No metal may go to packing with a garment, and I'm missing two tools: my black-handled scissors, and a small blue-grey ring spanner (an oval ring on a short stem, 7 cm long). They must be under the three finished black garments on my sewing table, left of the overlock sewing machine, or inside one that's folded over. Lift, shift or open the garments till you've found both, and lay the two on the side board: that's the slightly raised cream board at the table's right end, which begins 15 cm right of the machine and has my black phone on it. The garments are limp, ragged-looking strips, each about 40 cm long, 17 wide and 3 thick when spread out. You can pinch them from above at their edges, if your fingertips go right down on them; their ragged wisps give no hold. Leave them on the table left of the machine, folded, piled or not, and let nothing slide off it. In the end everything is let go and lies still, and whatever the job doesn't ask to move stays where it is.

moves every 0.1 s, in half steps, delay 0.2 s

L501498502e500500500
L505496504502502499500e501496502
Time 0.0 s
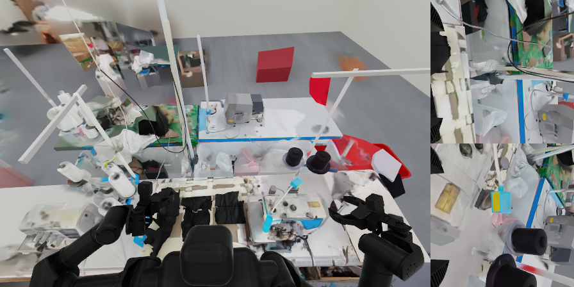C549 R622704340461558572587496550094e611721245 L428707359509558581599501488095e355694268

L513490509503506498500e499492503
L518486514504508500500e500486504
L522482517507510500500e501482509
L529478520509514499500e500482507
L533474522508518497500e503478508
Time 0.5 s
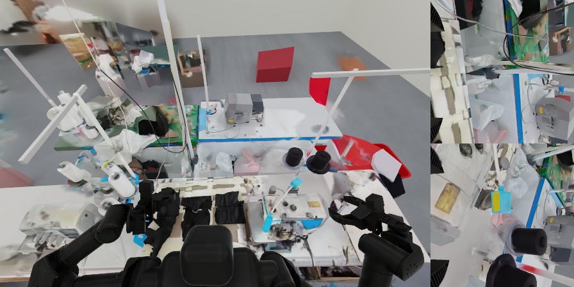C549 R622704340461558572587496550094e611721245 L431705361514555582598501483095e356691269

L535472523509518499500e504472510
L538470523512520500500e504470510
L544468522512524500500e504466510
L545466519511526503500e506460510
L546466516510526505500e509456511
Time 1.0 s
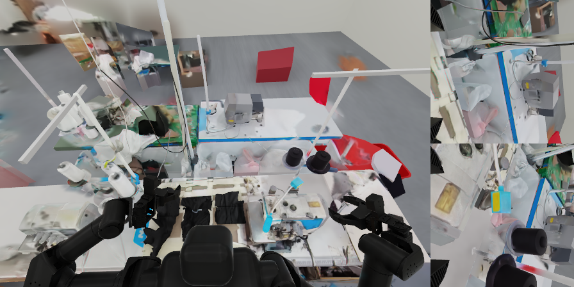C549 R622704340461558572587496550094e611721245 L442698367531548582593501464095e356684271

L546468514510528505500e509456511
L549468510509530506500e511456507
L545472505508532509500e513452506
L540474501509532511500e514452503
L536480497507532515500e517452501
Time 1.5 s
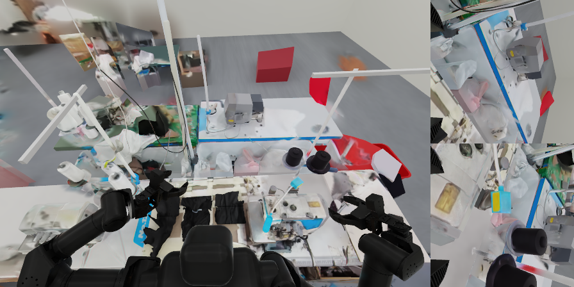C549 R622704340461558572587496550094e611721245 L455690369551543574579510440095e359673273

L533484493505532516500e520448502
L527488490503532520500e521448499
L519492486501530521500e522450498
L510496482500530523500e525450494
L502502480497528525500e525452491
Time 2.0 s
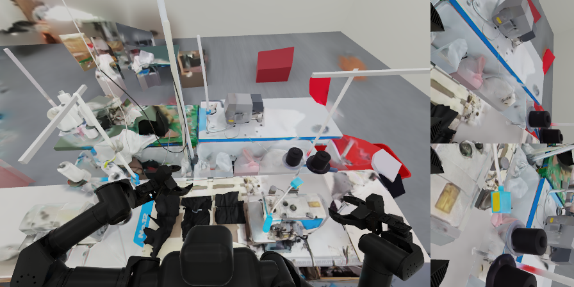C549 R622704340461558572587496550094e611721245 L464686366565550558555522420095e364661273

L494502480495526527500e527452490
L486504478494524528500e529454489
L478506476492522529500e528456485
L470504474491520527500e530458484
L464502473489518528500e530462484
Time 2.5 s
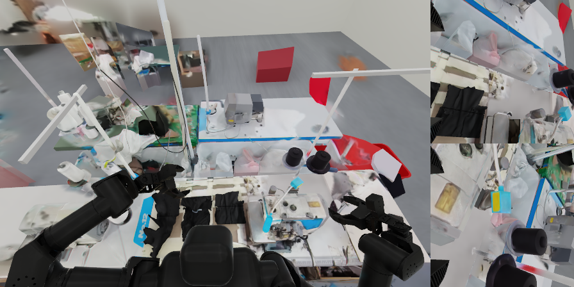C549 R622704340461558572587496550094e611721245 L462688359563568538527527407095e371649271

L458500474488514529500e530464484
L455498474488512529500e530466484
L452494473488508529500e529468482
L452492473488506526500e529472482
L452488473487504525500e526474481
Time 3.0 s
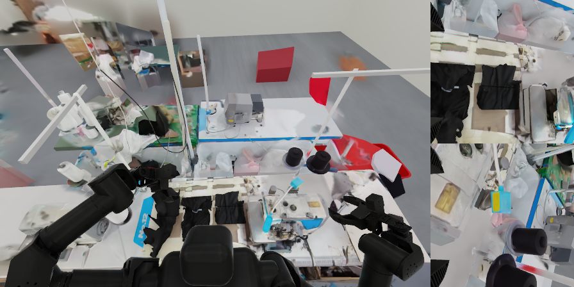C549 R622704340461558572587496550094e611721245 L451689350545587519506519402095e379639267

L452486473488502522500e525478484
L456484475489502521500e525480484
L460486478490500518500e522482486
L467486481491498515500e520484490
L472486482492498514500e518488491
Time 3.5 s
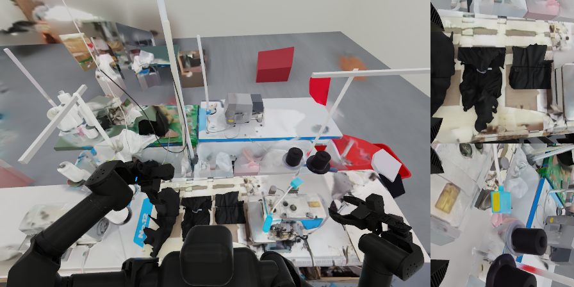C549 R622704340461558572587496550094e611721245 L440686343529595509501509400095e384635263

L477488486493498511500e515490493
L484490489495498508500e510492494
L490494495e505496497
L494496499e502498499
hold
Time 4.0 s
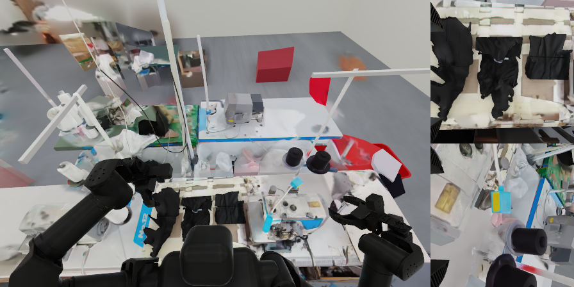C549 R622704340461558572587496550094e611721245 L435684340521598504502504400095e387632261

hold
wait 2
R498498504501498497500e501496502
R494490513498494489500e510486508
R486480530496490479500e519468519
R474472545497484469500e525454529
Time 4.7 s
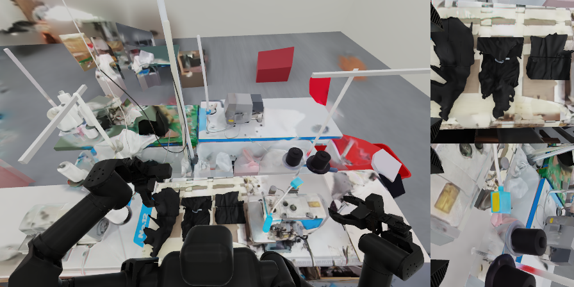C549 R622703341462559571586493551094e612718247 L435683340521598504502504400095e387632261

R463466558497476457500e529442539
R446464572495470451500e530428552
R425466584495464447500e529420565
R404470591496456441500e521416579
R381478596497448438500e513414593
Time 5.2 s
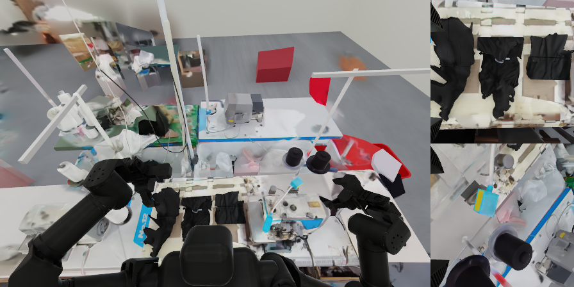C549 R611695357472574562564466569094e618704259 L435683340521598504502504400095e387632261

R356492595498442440500e502416605
R333510591499438442500e490422615
R311530578497432443500e474430625
R294548559497426446500e460440631
R281564535499422453500e445456631
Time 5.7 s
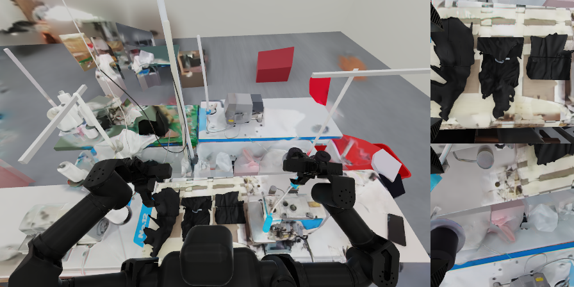C549 R573693380487585550497449586094e617685285 L435683340521598504502504400095e387632261

R276578508498420459500e433470627
R278588481498420463500e422482624
R285592455498420471500e414496615
R301592431497422476500e408506602
R318588413496426482500e407514589
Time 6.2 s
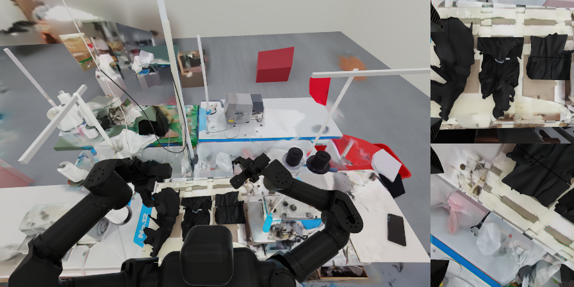C549 R517712381486590541426463557094e600676316 L435683340521598504502504400095e387632261

R341580401495432484500e410520575
R368570399495440489500e416522562
R393556404496448493500e427524546
R417544417497458495500e441522534
R441530436497470499500e456516523
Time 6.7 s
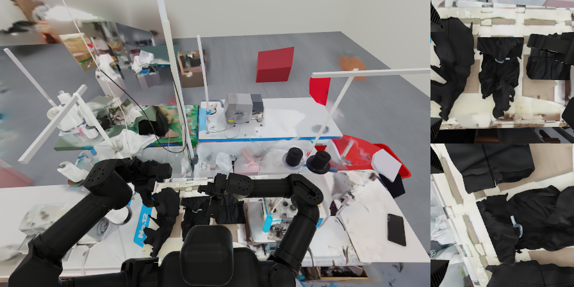C549 R479731358478594527403475507094e580680334 L435683340521598504502504400095e387632261

R466518460498482501500e475510513
R488508484500494500500e489504505
R497502495
hold
hold
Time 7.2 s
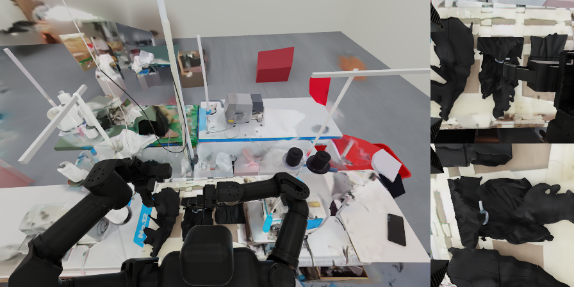C549 R471735349475594523403476494094e572682338 L435683340521598504502504400095e387632261

hold
R492516503496498498500e489502505
R475556513492496491500e462510514
R460606527488494484500e430518525
R461646532486494478500e410526526
R475656535487496475500e407528521
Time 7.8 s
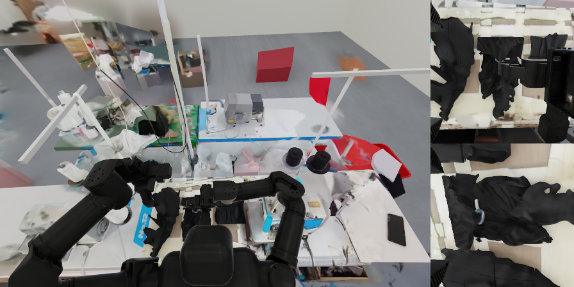C549 R464749352481597516402482490094e563685341 L435683340521598504502504400095e387632261

R486638530492496476500e419526513
R496590524498498485500e447518505
R500538512499498494500e479506501
R501508506
hold
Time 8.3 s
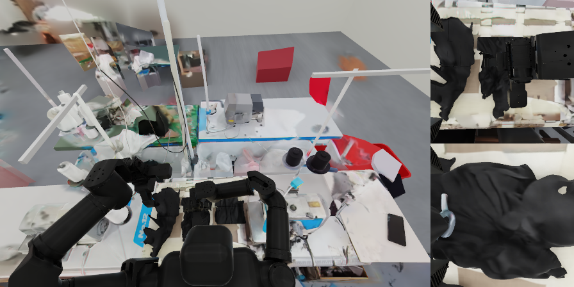C549 R462772356494599511401495487094e549689344 L435683340521598504502504400095e387632261

hold
hold
R499502503500502500486
R498504504500502500486
R498506504500500500488
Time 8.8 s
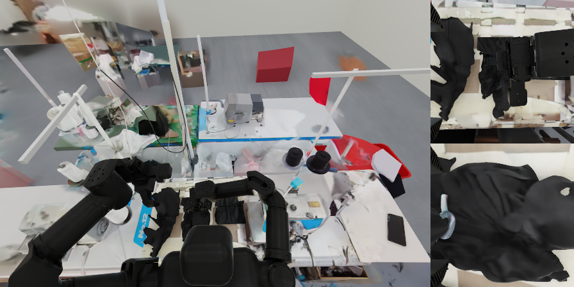C549 R462772356494599511401495487093e548689344 L435683340521598504502504400095e387632261

R499506503500500500494
R499508503e503520501
R498508501e504522500
R500508500
R501506502
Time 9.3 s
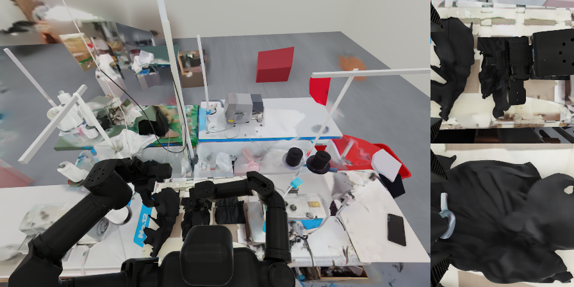C549 R461774357494599511401495487080e548691344 L435683340521598504502504400095e387632261

R500506504
R500506504
R501506502
R500508500e504520500
R501508502e504524500
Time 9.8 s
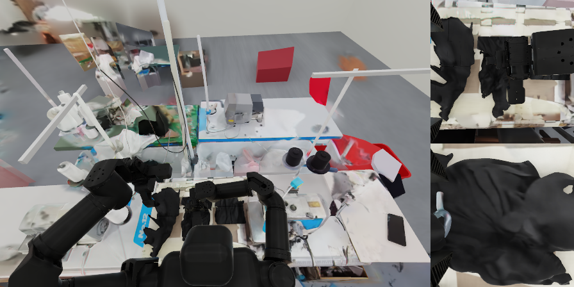C549 R461775357494599511401495488080e548693344 L435683340521598504502504400095e387632261

R500508500
R499506503
R499504503
R499506503
R498508501
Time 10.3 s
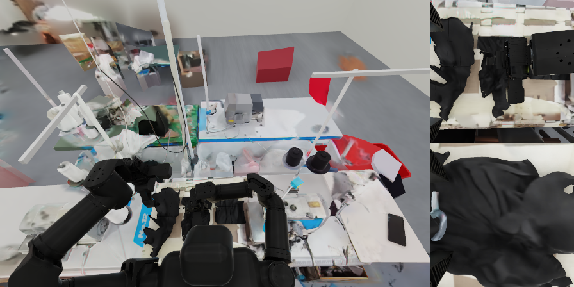C549 R461777357494599511401495488080e548696344 L435683340521598504502504400095e387632261

R500508500
R500508500e503520498
R500510500e503524498
R500508500
R500500500
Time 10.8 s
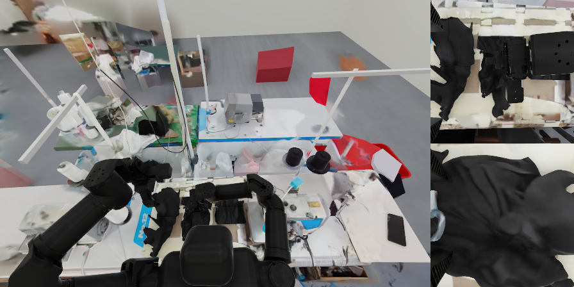C549 R461778358494599512401495487081e548697344 L435683340521598504502504400095e387632261

R500500500
hold
hold
R502490499500500500495
R503480498500500500495
R503484498500500500460
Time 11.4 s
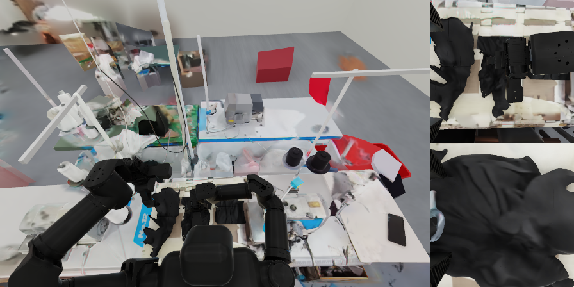C549 R461778358494599511401495488081e549698344 L435683340521598504502504400095e387632261

R500492500501500502460
R500498500500500500460
R501498502500500500460
R501498502500500500460
R501500502500500500460
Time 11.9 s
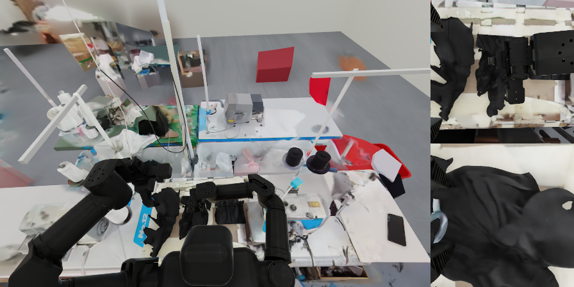C549 R461776357493599511401495488063e549698344 L435683340521598504502504400095e387632261

hold
hold
hold
hold
hold
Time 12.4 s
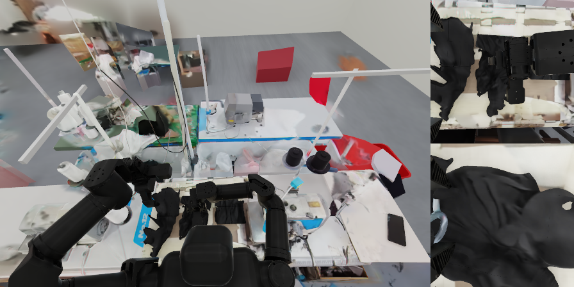C549 R461776357494599511401495487063e550697344 L435683340521598504502504400095e387632261

R503494489
R503490479
R501488471
R503466470
R507444470
R507428474
R508426476
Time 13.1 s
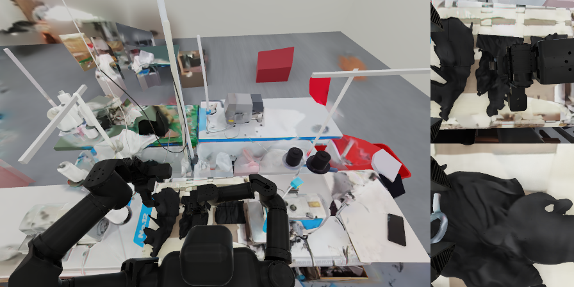C549 R463770351494599511401495488063e552696344 L435683340521598504502504400095e387632261

R503454486
R499484494
R500500496
hold
hold
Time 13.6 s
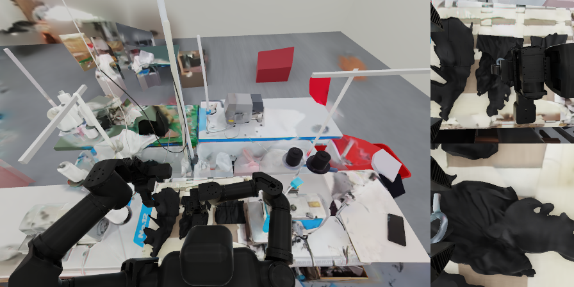C549 R464760348493599511401495488063e557690343 L435683340521598504502504400095e387632261

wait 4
R524462497504510502490
R546426495505520504490
R554404497506524506490
R555404494506524506490
R555404494507524507490e562434471
R553404495507524507490e560426465
R554404499509524506490
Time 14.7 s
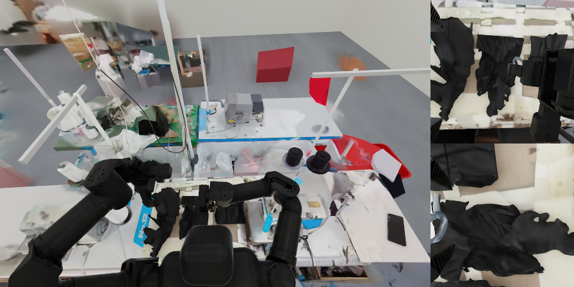C549 R478740346493599515401492509063e569682339 L435683340521598504502504400095e387632261

R557406497508524505490
R556404495509524506490
R554404497509524506490e550436445
R554404497507524507490e549432439
R557402500509526506490
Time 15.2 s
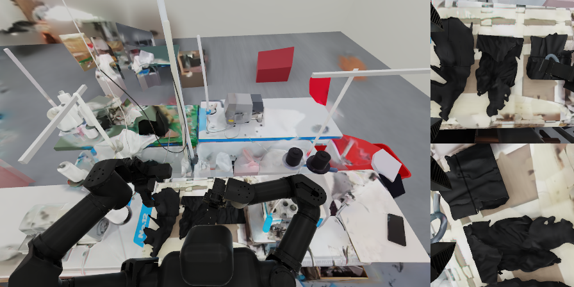C549 R492717345493597521406487530063e582669330 L435683340521598504502504400095e387632261

R533440500507514503490
R506478501
hold
hold
hold
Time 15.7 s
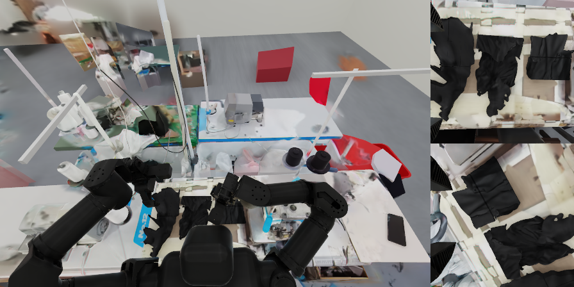C549 R499705345493596526410483539062e588660321 L435683340521598504502504400095e387632261

hold
R501500502e500500500
R503502505499502498490e499496498
R507506512500502496490e500492496
R510508520499502494490e499486494
R513510525500502493490e497482492
R519512531501504490490e495480489
R527514535500506488490e496476486
R534514543499508487490e497472483
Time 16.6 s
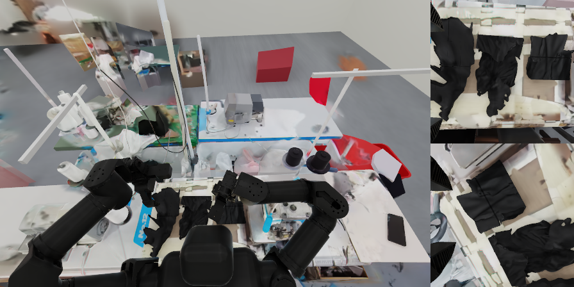C549 R502707349500597526409489541062e588657320 L435683340521598504502504400095e387632261

R544512548499510487490e497470480
R552512553500510486490e497468476
R563510555500512486490e497468473
R574506558500516486490e498466471
R587502559500518486490e499466468
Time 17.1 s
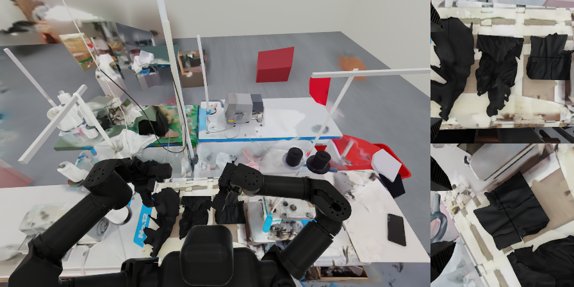C549 R514710361514596525412500547062e587650314 L435683340521598504502504400095e387632261

R600496558502520485490e500466462
R613488556503522486490e502466458
R625480552503522489490e504468453
R636474544503524489490e504470450
R647468535505526490490e505472447
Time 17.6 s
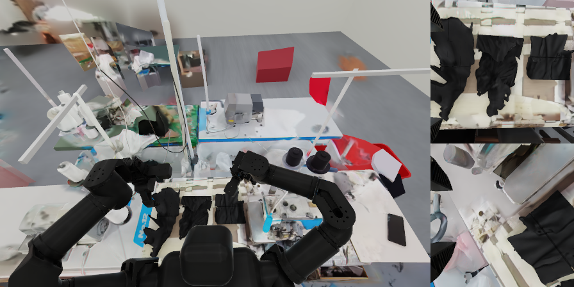C549 R543709376531593522423511562062e587641304 L435683340521598504502504400095e387632261

R656462523506528491490e507474444
R665456510506530494490e508478441
R668452496507530496490e509480440
R668450482508530497490e510484437
R667450466508530497490e510488437
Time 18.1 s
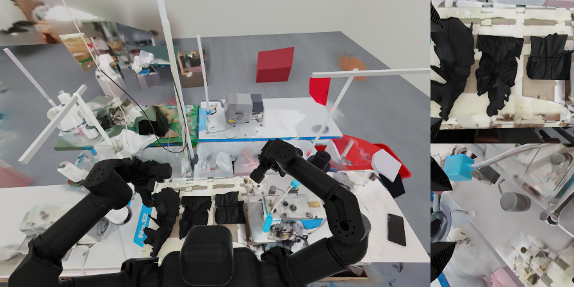C549 R578700379540590518438512578062e589636291 L435683340521598504502504400095e387632261

R663452452507530500490e510490437
R658454439508530502490e510494437
R650460427509528504490e509498435
R641466416509528504490e510502437
R630472409508526505490e509504440
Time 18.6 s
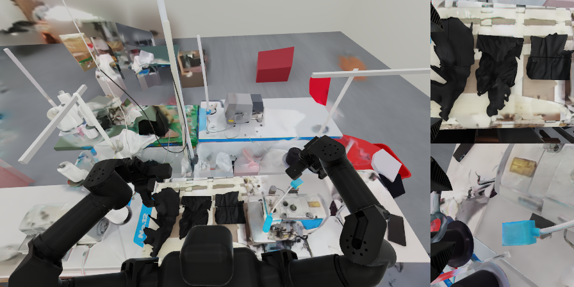C549 R618689367544589513459507591062e591634276 L435683340521598504502504400095e387632261

R615478409509524506490e508506445
R604484409509522506490e508508448
R590490410506520506490e507510451
R576496414506518506490e506510456
R563498423506516506490e504510462
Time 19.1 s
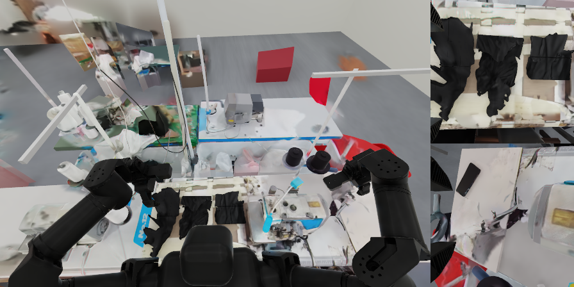C549 R648684342542590510478500598062e593635261 L435683340521598504502504400095e387632261

R550500433506514506490e503510467
R538502448505510504490e503508475
R528502461504508502490e501506483
R517502478e501504490
R506500491e501502497
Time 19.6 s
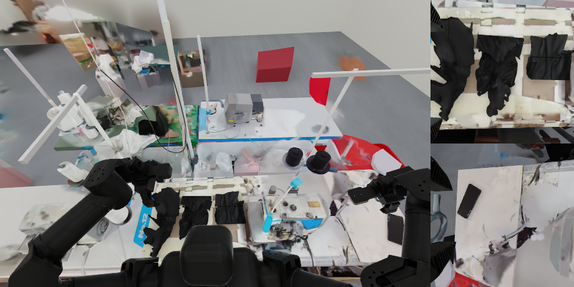C549 R658685328539591509488496599062e594637255 L435683340521598504502504400095e387632261

hold
hold
hold
hold
R500500500500500500460
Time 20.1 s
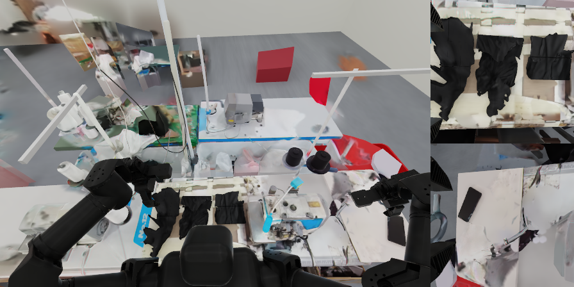C549 R658685327539591509488495599056e594637254 L435683340521598504502504400095e387632261

R500500500500500500464
R500500500500500500476
R500500500500500500488
hold
hold
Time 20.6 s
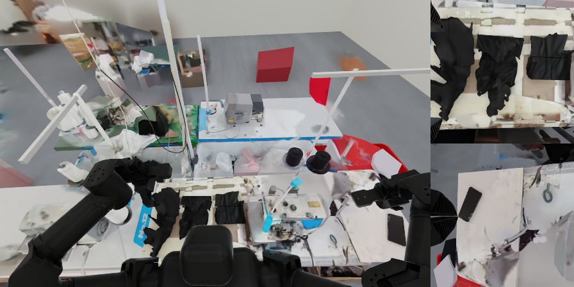C549 R658684328540591509488495599000e594637254 L435683340521598504502504400095e387632261

hold
R504510507501500502500e504502507
R517536520503502505500e514506522
R536576534503504508500e525514543
R554614541502508511500e537524562
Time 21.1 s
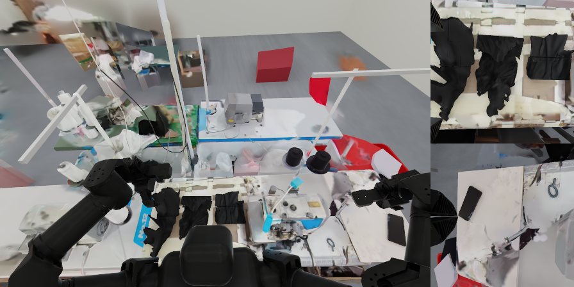C549 R661689331538592511489492599000e597639258 L435683340521598504502504400095e387632261

R571644538502512511500e544536574
R586670524501514509500e547550579
R596688499499516506500e549562578
R603696468496516500500e546572570
R604692437494516494500e542580559
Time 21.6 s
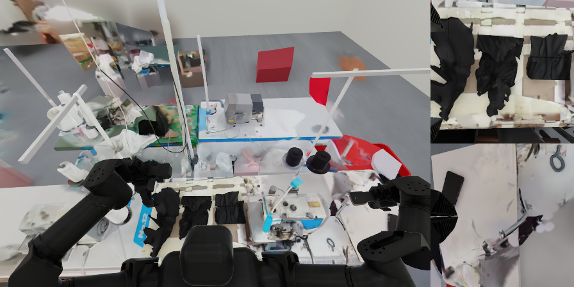C549 R678723339532594513498487599000e605648271 L435683340521598504502504400095e387632261

R602680410492514491500e538582545
R594658389488510489500e534582531
R582628382488506489500e527576521
R566596390491502489500e521562511
R550566410491502489500e514546503
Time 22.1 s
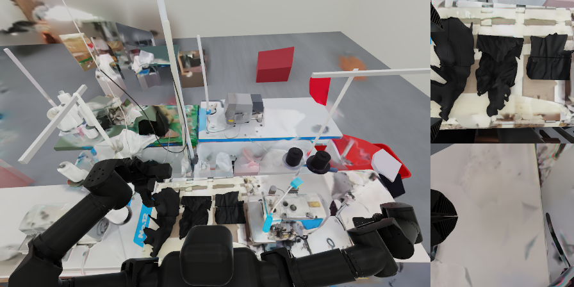C549 R702765319540592506507491599000e614666282 L435683340521598504502504400095e387632261

R528538440491502494500e509528499
R510516475e504514500
R503504493
hold
hold
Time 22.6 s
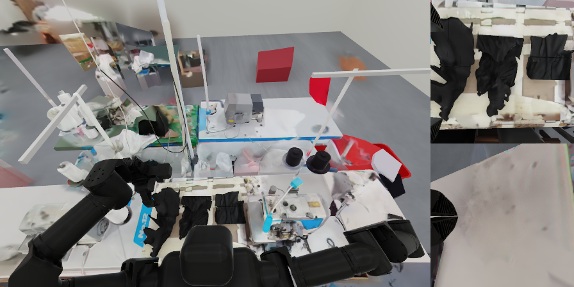C549 R709773307544590501507495600000e616672283 L435683340521598504502504400095e387632261

hold
R486460504500500500520
R474416511500500500520
R463394521501500502528
R449408520500500507518
R437416523499502513515
R432418531501502513509
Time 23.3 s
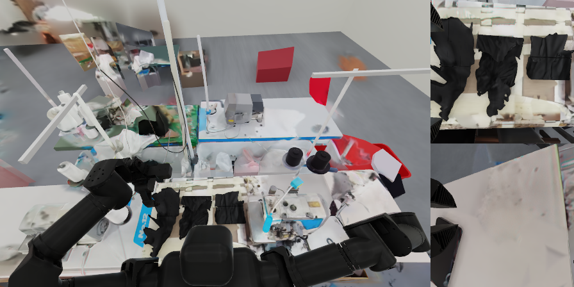C549 R702756310542591501507495600027e610659285 L435683340521598504502504400095e387632261

R430420532501502513510
R429422530500502514507
R431420534501502513509
R431420536501502513506
R431420534501502513509
